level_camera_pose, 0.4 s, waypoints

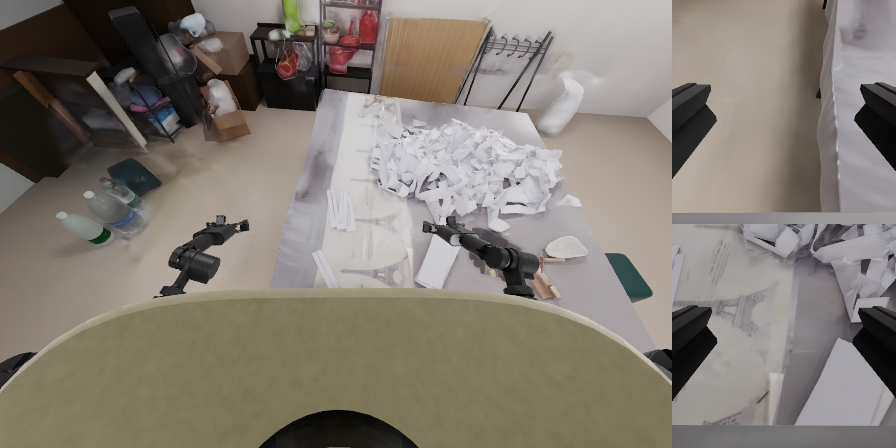R 397 766 479, -3 68 73, 100 3 2, 78. L -406 761 484, -1 67 74, 100 0 1, 78. Base. Camera 1046, 0 85 53, 100 0 0
R599691370497568573600503502078 L398690371499567574600500501078 B500500500

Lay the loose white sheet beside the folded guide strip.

L398690371499567574600501501078 B508500523
